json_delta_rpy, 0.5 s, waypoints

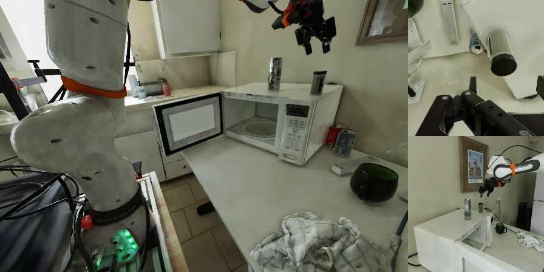R 766 34 470, 42 -11 -90, 25 97 -1, 75. Camera 94 -386 469, 36 84 -42, 90 -43 -9

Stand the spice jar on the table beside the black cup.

{"arm": {"position": {"x": 43.1, "y": 1.0, "z": -85.1}, "rotation": {"roll": 0.7, "pitch": 1.4, "yaw": 16.7}}}
